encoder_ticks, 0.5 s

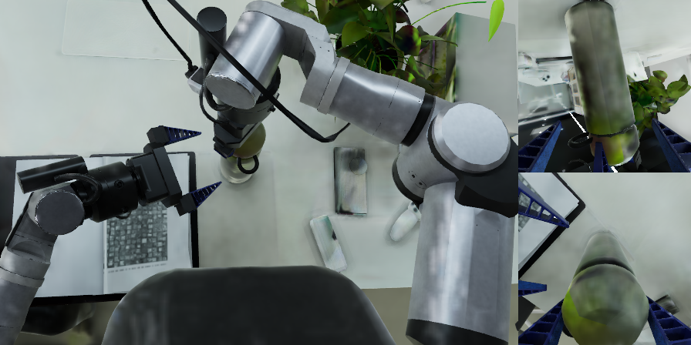R joints -90 -38 73 -81 -88 87 -76, 403 -74 201, 0 1 -100, 77 -64 0, 79. L joints -7 24 -16 -104 80 48 -16, 370 -4 158, 39 -83 -39, 92 37 14, 102. Camera 145 -4 933, 25 -13 -96, -4 -99 12
1020,1615,2879,1125,1051,3041,1181,79,1970,2320,1865,868,2960,2599,1868,102

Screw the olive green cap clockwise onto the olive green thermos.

1022,1616,2880,1126,1052,3040,1180,39,1871,2215,1808,1019,2868,2556,1764,103
